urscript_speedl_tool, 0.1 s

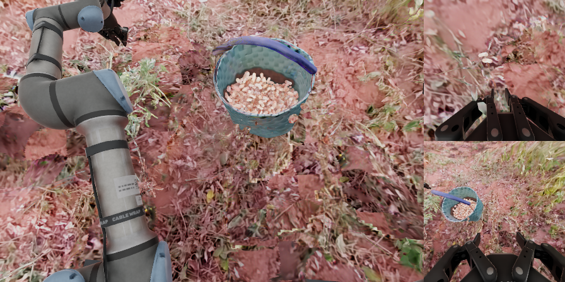R 388 328 268, 2 86 51, 100 1 -6, 88. L -424 733 898, 7 98 20, 99 -3 -16, 30. Camera 813, -3 88 48, 100 3 0

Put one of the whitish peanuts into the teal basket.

speedl(in_tool([0.000, 0.000, 0.000, 0.00, 0.00, 0.00]), a=5) # right
rq_move(0) # right
speedl(in_tool([-0.055, -0.073, -0.009, -0.05, 0.28, -0.01]), a=5) # left
rq_move(168) # left
